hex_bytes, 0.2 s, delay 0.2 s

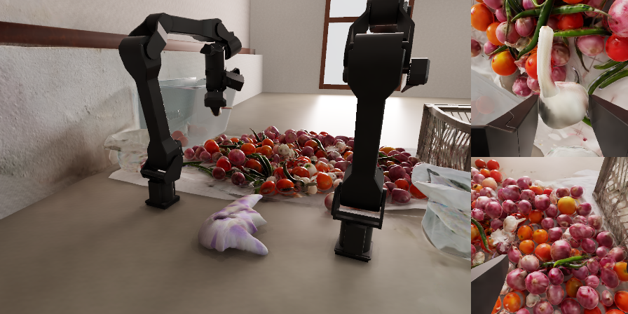R 388 75 835, 36 63 68, 89 -1 -46, 86. L -61 154 986, -1 93 37, 3 37 -93, 31. Camera 354, 0 30 95, 100 0 0

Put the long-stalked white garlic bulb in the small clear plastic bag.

80080080080080080000061E7C17E67E176E4D4B9B
